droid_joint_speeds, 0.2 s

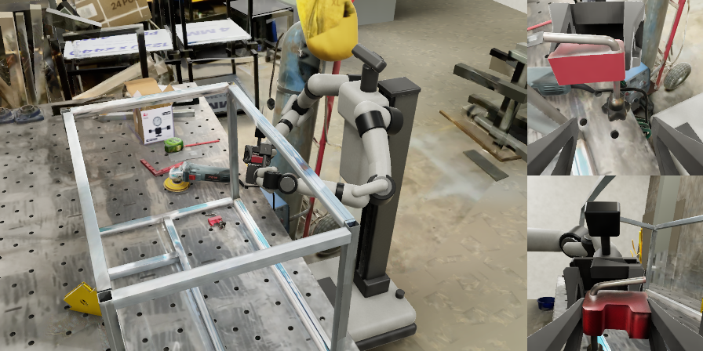R joints -4 53 -36 -118 40 -39 -35, 399 -16 197, 28 87 41, 92 -36 14, 47. L joints -25 52 -25 -115 24 2 -79, 406 34 165, -26 -84 -48, -92 37 -14, 59. Camera 933 1493 1217, -28 -77 -56, -94 34 0

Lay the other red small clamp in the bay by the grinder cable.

[0.03, 0.00, 0.00, -0.01, -0.04, -0.02, 0.04, 0.96, 0.04, -0.14, -0.18, -0.09, -0.19, 0.12, 0.19, 0.33]
